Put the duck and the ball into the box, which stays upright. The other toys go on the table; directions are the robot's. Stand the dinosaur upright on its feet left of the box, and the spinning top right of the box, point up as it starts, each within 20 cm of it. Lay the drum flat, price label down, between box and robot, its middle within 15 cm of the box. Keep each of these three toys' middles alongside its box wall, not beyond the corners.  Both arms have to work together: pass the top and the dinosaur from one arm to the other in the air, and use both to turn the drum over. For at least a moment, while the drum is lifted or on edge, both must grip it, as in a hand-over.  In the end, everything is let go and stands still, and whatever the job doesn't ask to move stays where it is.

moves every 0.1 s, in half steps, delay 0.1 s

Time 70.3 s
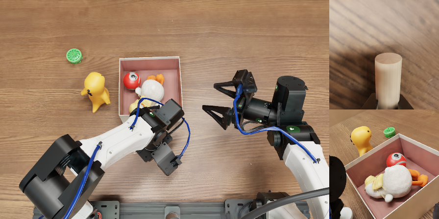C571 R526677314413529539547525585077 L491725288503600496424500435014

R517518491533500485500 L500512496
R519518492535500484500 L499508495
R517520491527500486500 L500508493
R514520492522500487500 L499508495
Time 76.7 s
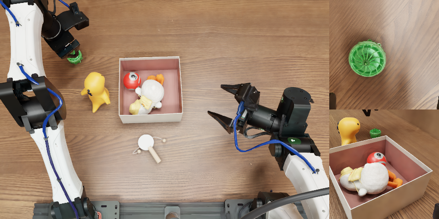C571 R530679314416527547547494588077 L424701365511599510566500425076

L467508515503480499500
L474504512503484499500
L477504512504486500500
L478510510502486501500
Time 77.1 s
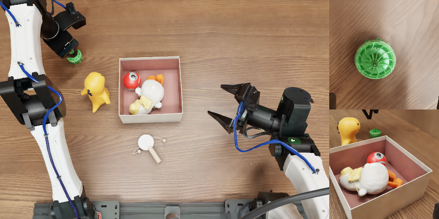C571 R530679314416527547547494588077 L422705366511599510571499430076

L478514505502486501500
L477520503500486500500
L478520498498486499500
L478506498500488500500
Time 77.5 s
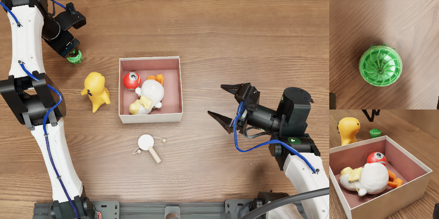C571 R530679314416527547547494588077 L422707368510599511573500432076

L478500498500490500500
L480496498502492501500
L479496499502492501500
L480494498502492501500
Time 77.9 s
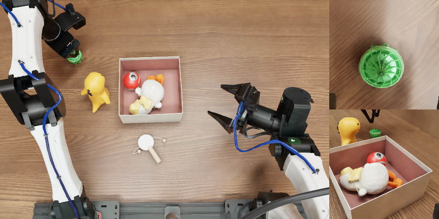C571 R530679314416527547547494588077 L422709368510599510575499434076

L480490498502494501500
L482490499502494501500
L488490500
L497490501
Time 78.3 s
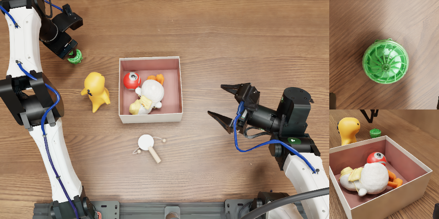C571 R530679314416527547547494588077 L419709367510599511577499436076

L499490502
L499490502
L499490502
L499490502
L499490502
L501490503
L501492503
L500492504
L499492502
L499492502
